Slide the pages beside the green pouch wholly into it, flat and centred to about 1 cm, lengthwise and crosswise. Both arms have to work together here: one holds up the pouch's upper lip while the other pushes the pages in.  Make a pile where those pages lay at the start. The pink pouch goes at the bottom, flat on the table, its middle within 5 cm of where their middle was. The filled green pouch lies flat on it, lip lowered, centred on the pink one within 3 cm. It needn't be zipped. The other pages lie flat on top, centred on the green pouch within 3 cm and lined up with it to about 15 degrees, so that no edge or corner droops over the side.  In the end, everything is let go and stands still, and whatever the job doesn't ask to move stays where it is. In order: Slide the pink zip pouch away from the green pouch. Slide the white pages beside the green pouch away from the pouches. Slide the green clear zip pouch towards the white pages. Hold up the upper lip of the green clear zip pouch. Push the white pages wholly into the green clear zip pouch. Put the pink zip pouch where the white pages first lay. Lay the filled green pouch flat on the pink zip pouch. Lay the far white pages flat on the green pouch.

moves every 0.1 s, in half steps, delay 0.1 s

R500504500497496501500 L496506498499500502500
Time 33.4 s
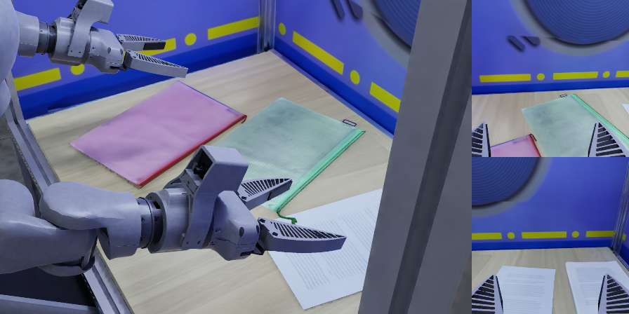C537 R520637401584533542546497411119e366594346 L463641518586536537540498408118e322594433

R499508502495492502500 L493512496498500504500
R501514507490484502493 L484524492496498509500e471482532
R501518512487478503493 L478534487494498513500e463476544
R500524513482474505489 L474544476492500516500
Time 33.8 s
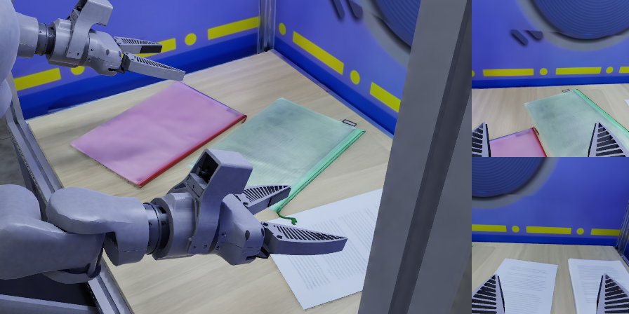C537 R520640401579538548554492416111e370598341 L460646518583541537542498409118e320592435

R500530513479470506493 L471548477491500518500
R501528516479466506489 L467550481491498518500e481482526
R501530516479466506492 L467550481491498518500e479484530
R501530516479466506488 L467550477491500518500
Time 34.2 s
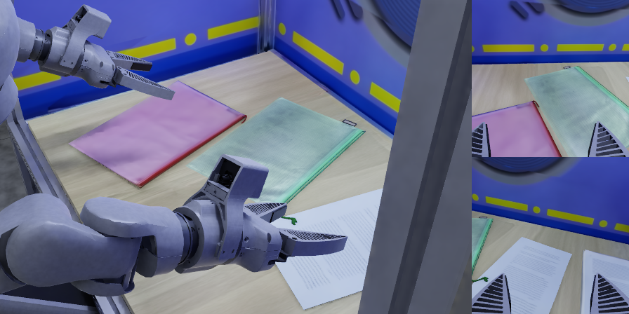C537 R520647403566549557572483432095e384606329 L453656514577553535543498410118e316589440

R500530513478466505492e602520423 L469550478491498518500
R501530512478466505488e608510426 L468550480491498518500
R501532512477466506493 L469548482492498516500e496506518
R504530511477468506489 L470546483492498516500e497510521
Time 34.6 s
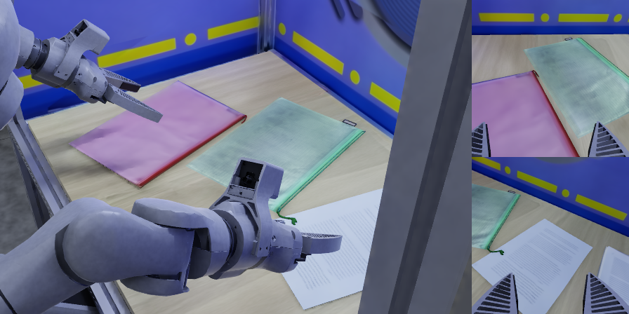C537 R519653405551560562584478451080e400609318 L447665510570563533545498411118e315589442

R504528511478468505493 L470548479491498518500
R504530511478466505488 L471546481492498516500
R505530509478466505492 L472544484492498516500
R505528507478466505488 L474550485493498514500
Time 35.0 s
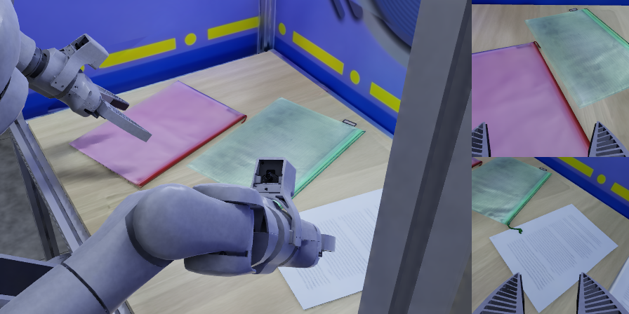C537 R519660407532572561595477478062e425607308 L440676506560574530547498412118e316592445

R503530508478466505493 L477550489494498513500
R504528511478466505489 L482548491496498509500
R505528509476466504492 L489544495496498507500
R506526510477466502488 L496532498
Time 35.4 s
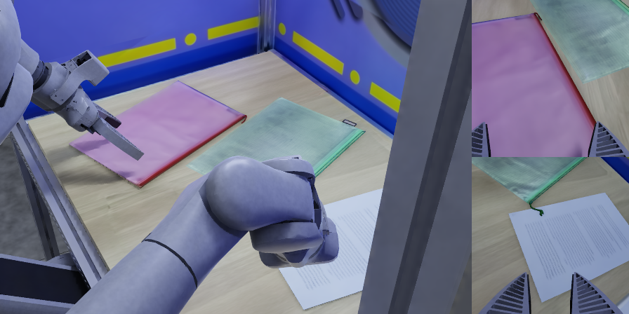C537 R518667408517582555598480501047e443601306 L436685504555579528548498412118e317596446

R506524510479466503493 L499522502
R510526507479468503489 L501510503
R514524507479470501493 L503502504
R522506504487480498500e561478521 L503498504e496498509
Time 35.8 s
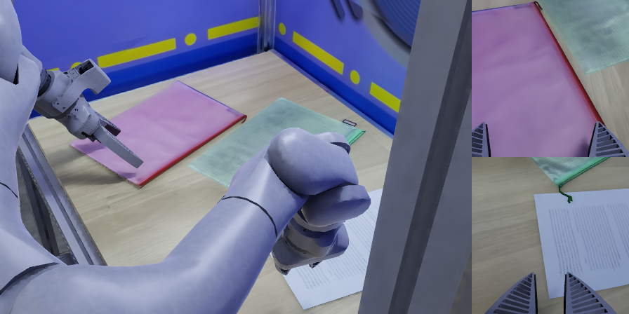C537 R515675409500590544596487526031e463591307 L435689504553580527548498412118e318598446

R532496502492488494496e531512519 Le495496511
R520500514497492496500
R520500510497492496500
R519498507497494496500e509534518
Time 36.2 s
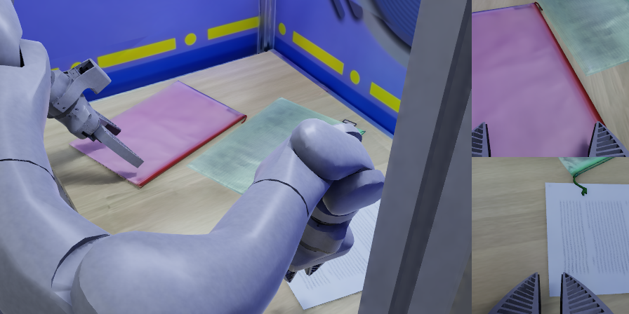C537 R516679409496592538593490535025e471590311 L436688504553580527548498412118e318598447

R516496508499496497500e500542518
R502504510
R503508504499498502500
R502510501
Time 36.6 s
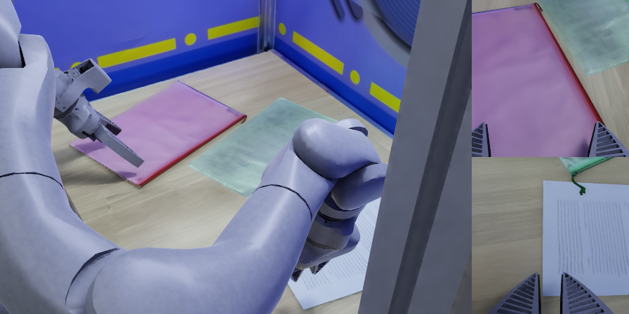C537 R518680410495593537592490538025e472595313 L436688504554580527548498412118e318598447

R507504504
R504504502e495520506
R502504501e495518506
R495504502
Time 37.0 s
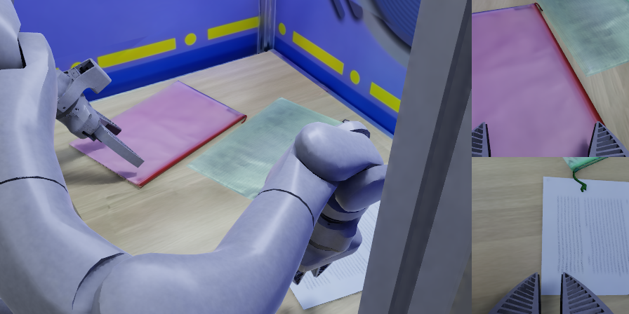C537 R519681410496593536591489539025e472597314 L436688504554580528548498412118e318598447

R496502498
hold
hold
hold
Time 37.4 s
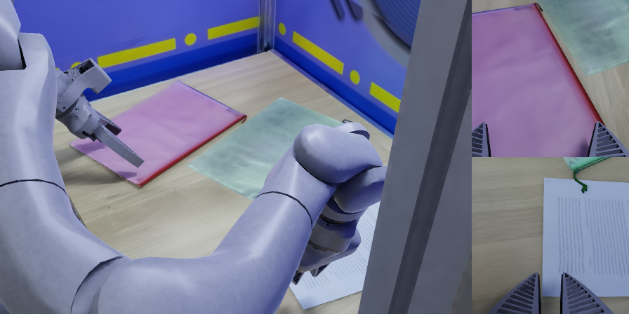C537 R519681410495593536592490539025e471597314 L436688504554580528548498412118e318598447

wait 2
L497504501
L496508503
L496510500
L496508498
L496508498
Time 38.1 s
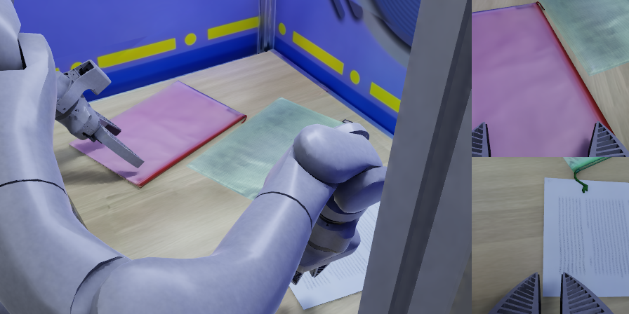C537 R518681410495593536592490539025e471597314 L435689505554580528548498413118e317597447

L494510499
L494510499
L495508497
L496508498
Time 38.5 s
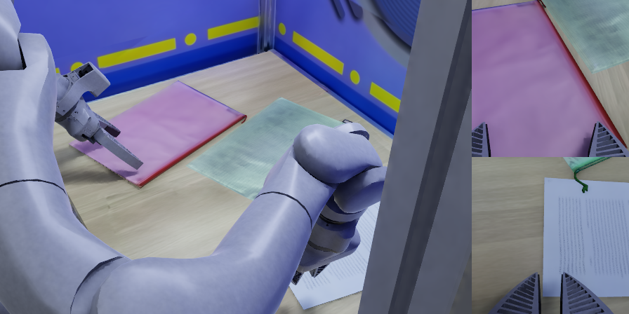C537 R518681410495593536592490539025e471597314 L435691506554580528548498412118e317597448

L496510500
L496510500
L498506499
L499506497
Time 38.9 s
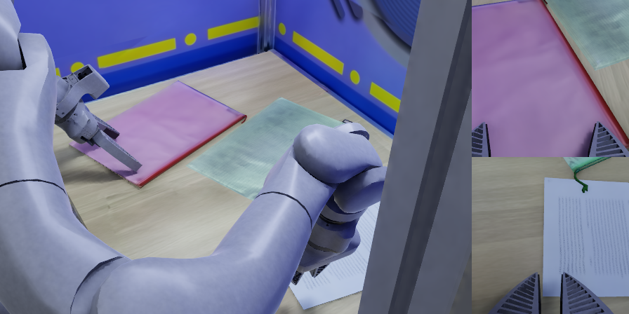C537 R519681410495593536592490539025e471597314 L434693506553580528548498412118e317597448

L499506497
L500506496
L500506496
L502506496
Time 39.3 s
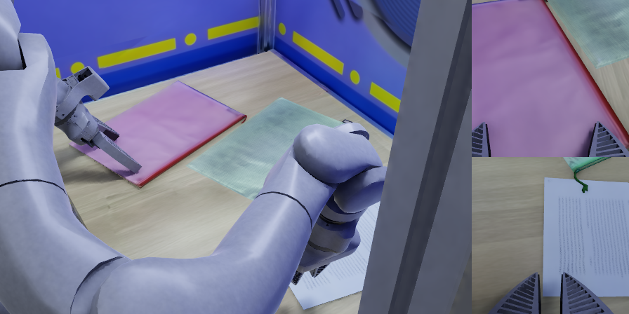C537 R519681410495593536592490539025e471597314 L434694506554580528548498413118e317597448

L502508496
L500500500
L500500500
L499498497
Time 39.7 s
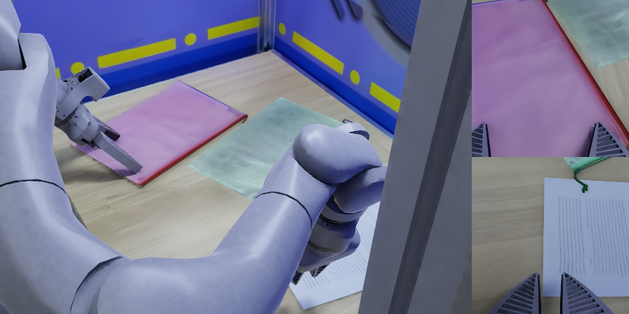C537 R519681410495593536592490539025e471597314 L434694507554580528548498413118e317597448

L500500496
hold
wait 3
L503502499
L501506507500502500500
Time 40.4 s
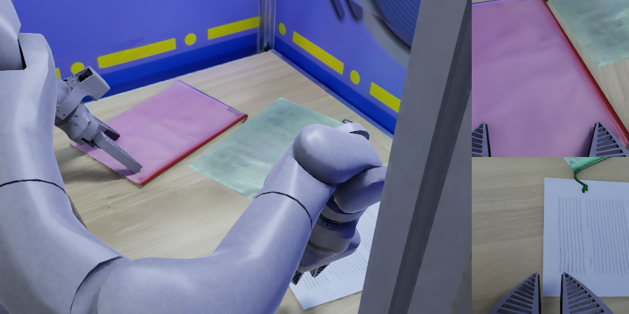C537 R519681410495593536592490539025e471597314 L434694507554580528548498413118e317598449

L498506517500506500500
L491506536500512500500
L483506548502516501500
L480506555502518501500
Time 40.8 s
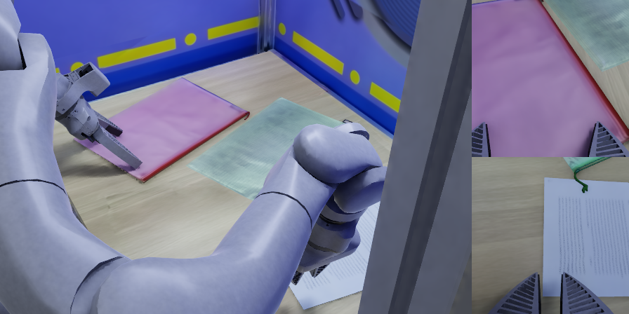C537 R519681410495593536592490539025e471597314 L433694513556579524541498409118e316598454

L479504556499518502500
L480502559501518503500
L483504558502520501500
L489506559500520500500
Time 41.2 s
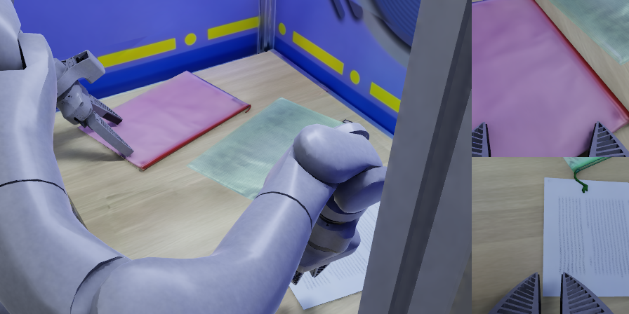C537 R519681410495593536592490539025e471597314 L430694524559579516529498404118e314596465

L491506554500516500500
L490506542502510501500
L489508537502510501500e501494538
L486504542502510501500
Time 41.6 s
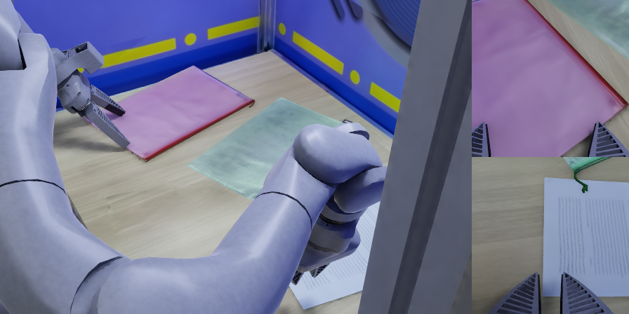C537 R519681410495593536592490539025e471597314 L429693528560579511522497402118e313595473

L480514564504514502500e504494555
L491508551504510502500e504496546
L492508547504508502500
L497508516
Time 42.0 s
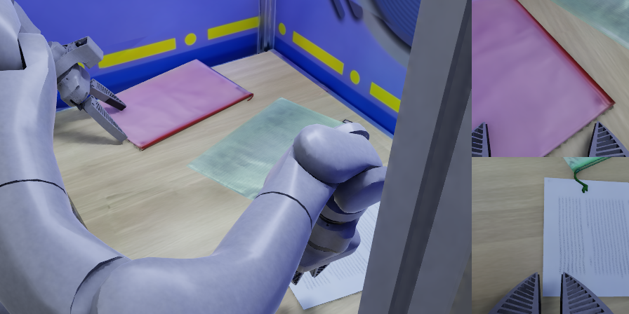C537 R519681410495593536592490539025e471597314 L428694535561579508515498401118e313594478

L493506514
L491508518501502503500
L492506521
L489510523501504503500e503498517
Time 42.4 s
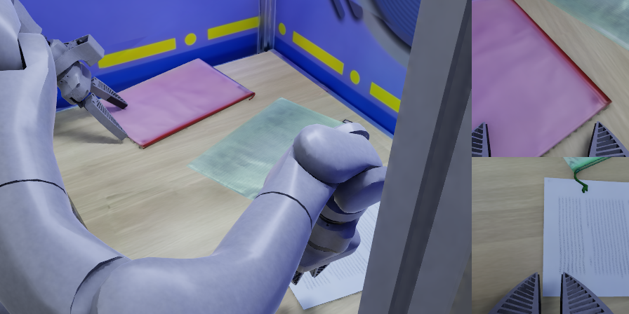C537 R519681410495593536592490539025e471597314 L428693536561579506513498401118e314594480

L490506520
L487512522e503500513
L491506518
L491504509
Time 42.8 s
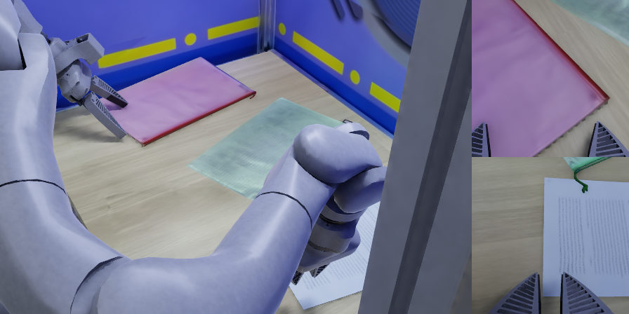C537 R519681410495593536592490539025e471597314 L428694538561579505511497401118e314594482

L491502509
L500500500500500500500
L500500500
hold
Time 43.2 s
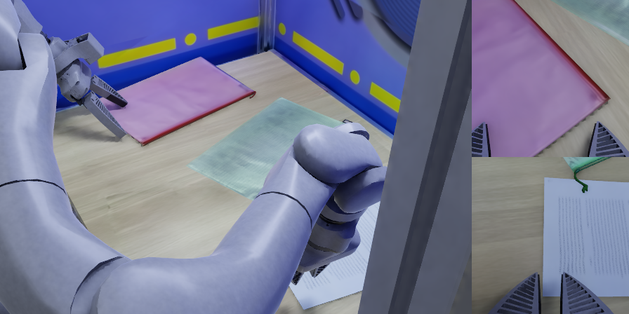C537 R519681410495593536592490539025e471598315 L427694538561579505511497401118e314594482

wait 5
R495510511 L506488496
R490520520 L514476489
R490526533 L541466485501498494483
R492530543 L558464486503496488483
R496522540 L554470486503496490493
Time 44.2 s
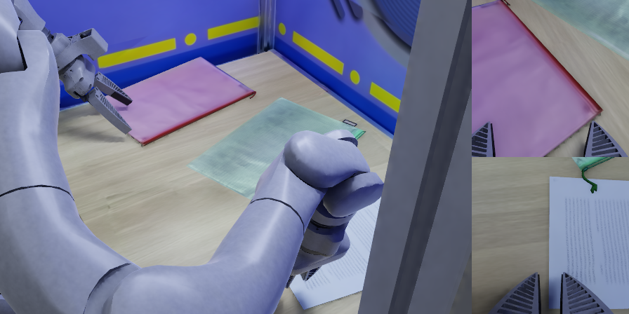C537 R515687413494593535592491539025e471602317 L432689536563578506512498401104e314595481

R500510531 L556474490503496490479
R499510524501502498500 L567476491502496487479
R498512521 L569476491503496486491
R504508515 L568476493503496486481
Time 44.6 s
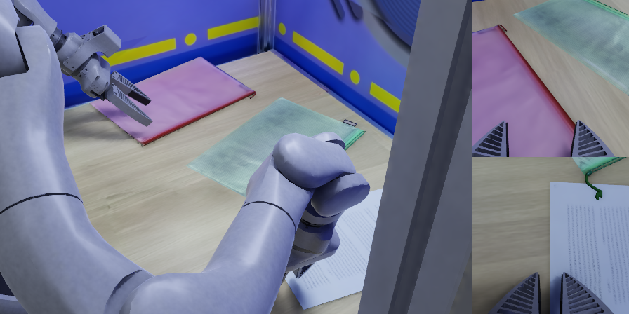C537 R513691418494593535592491539025e471606320 L444685534568573509514498401077e317601480

R505508507e507492499 L572474493503496486480
R505508503e508490497 L564476496504496487491
R509504500 L550480498503496490493
R506504501 L545482500503496490493
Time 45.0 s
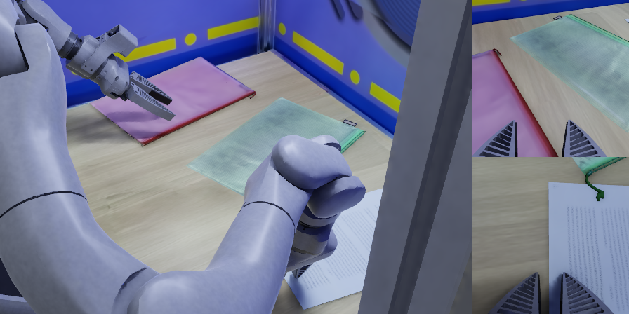C537 R513693420495593536592490538025e472607321 L457681532574567511517498401054e322607479

R504504502501500498492 L527488500503498495495
R503500504501500498492 L510492503
L504494502
L504496502
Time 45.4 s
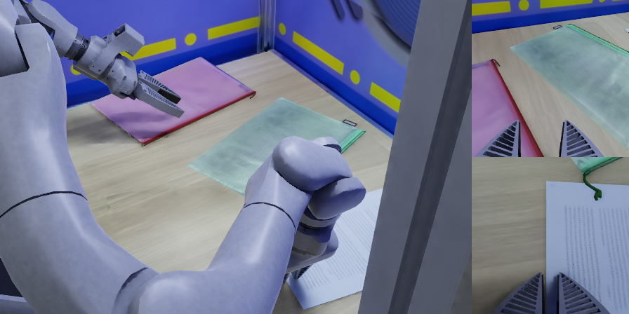C537 R514693420496593536592490538016e472607321 L461679532576564513518498402048e323609478

L503498504
L501498503
R500502500500500500493
R501500498500500500493
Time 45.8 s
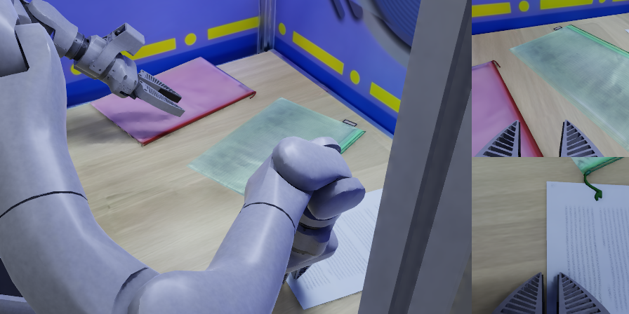C537 R514693420496593536592490538014e472607321 L461679532576564513518499402048e324610479

hold
hold
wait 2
R500500500500500500492
R500500500500500500492
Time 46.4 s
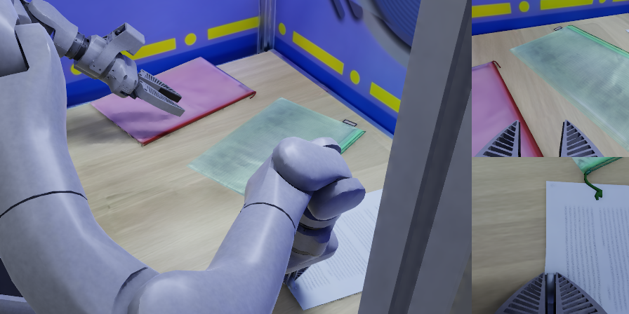C537 R514693420496593536592490538008e472607321 L461679532576564513518499402048e324610479

R500500500500500500493
hold
hold
R489500490
R478500480500496500493
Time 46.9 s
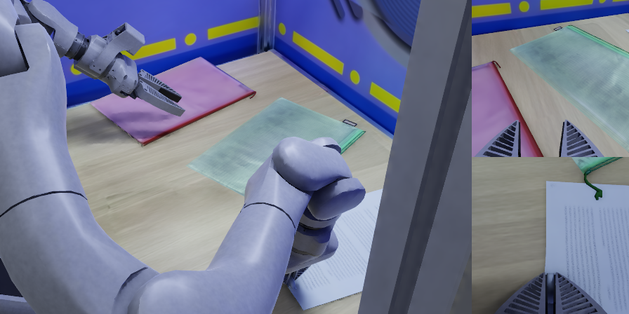C537 R514693419496593536592489538008e472606320 L461679532576564513518499402048e324610479

R455504465499492502493
R443504452499492502493
R445508453497494501493
R438514449496494503493e455476465
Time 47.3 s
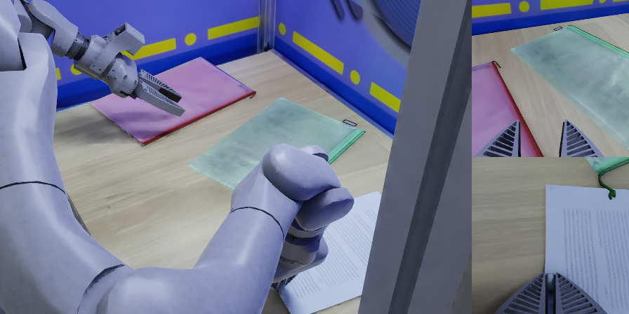C537 R508692414496593537590488541008e468599313 L461679532576564513518499402048e324610479

R433510447496492503493e440482464
R414522444496492507493
R412522443496492507493
R417518442497492505493e411506472
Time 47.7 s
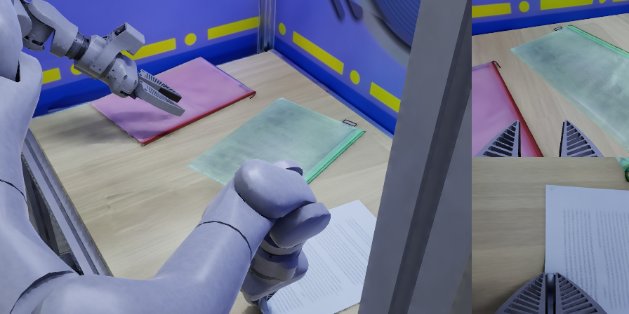C537 R500691405496593537588486545008e458594306 L461679532576564513518499402048e324610479

R416518445498492508493e409514477
R422510450498494508493
R429506450500494504493
R438508458500496504493
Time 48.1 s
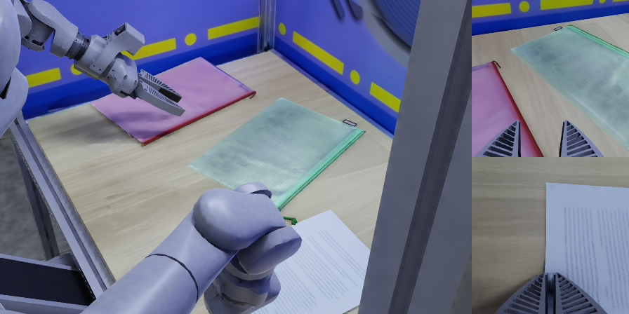C537 R488692395493593535586488550008e443594302 L461679532576564513518499402048e324610479

R447508467
R462502473499496502493e469474487
R475502483499496502514e489474490
R481502493499498502505
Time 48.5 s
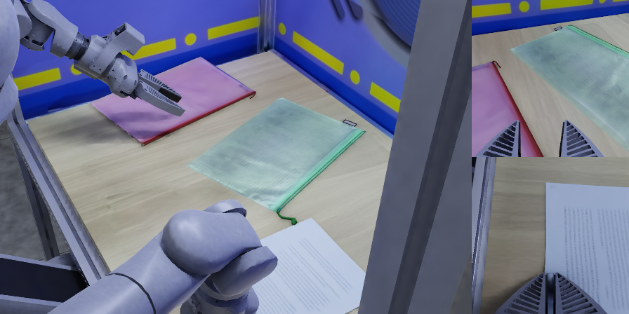C537 R480693389490593535585489552009e433591299 L461679532576564513518499402048e324610479

R494498499500500500515
R497498501500500500510
R503486508500500500507
R505472513e519488498
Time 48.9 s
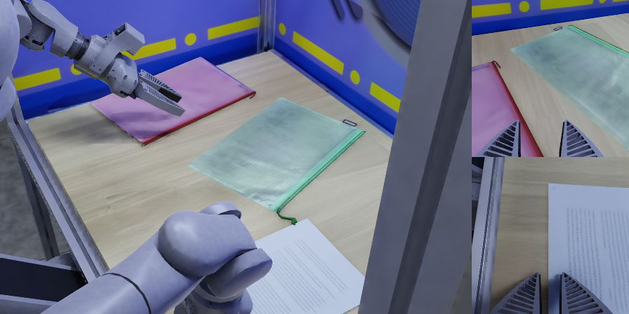C537 R479692389490593535585490552023e434589298 L461679532576564513518499402048e324610479

R511466537e547492503
R509472554500500504500
R516478546
R527488549
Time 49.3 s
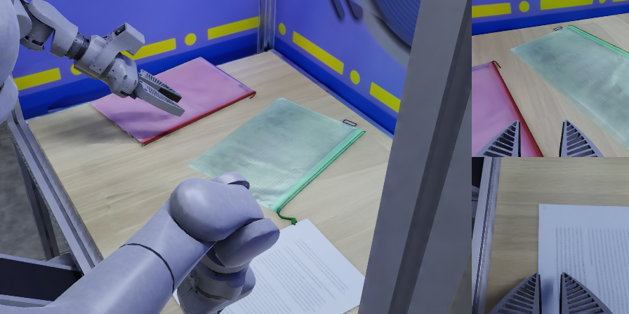C537 R481686397488593535585491552023e445588300 L461679532576564513518499402048e324610479

R522496564502498501500
R534492570503498499500
R544492569504498497500e600490536
R547492568502498496500e586516542
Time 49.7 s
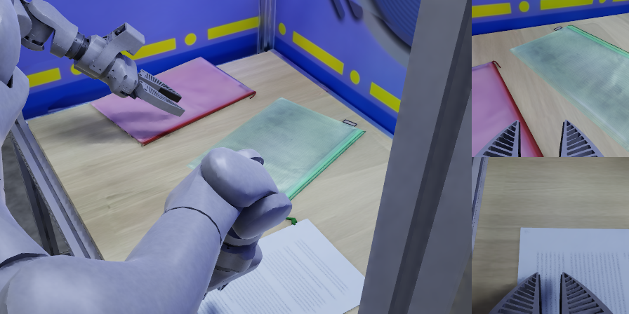C537 R480687409483591537585495552023e459589305 L461679532576564513518499402048e324610479

R564482578504500495500
R570476594505500494500e546598565
R568474607507500495500e539614579
R561470617511500496500e543598586
